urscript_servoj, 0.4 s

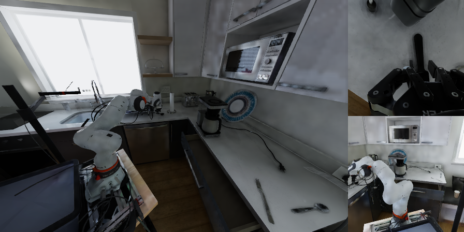R joints 33 56 -1 -61 16 141 95, 730 486 48, 26 36 -90, 91 22 35, 37. Camera 14 -583 619, 61 65 -45, 73 -69 0
servoj([0.5678, 0.9857, -0.0171, -1.0665, 0.2736, 2.4675, 1.6545])
rq_move(148)

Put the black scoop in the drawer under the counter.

servoj([0.5779, 1.0958, -0.0262, -0.9334, 0.2700, 2.4576, 1.6883])
rq_move(146)
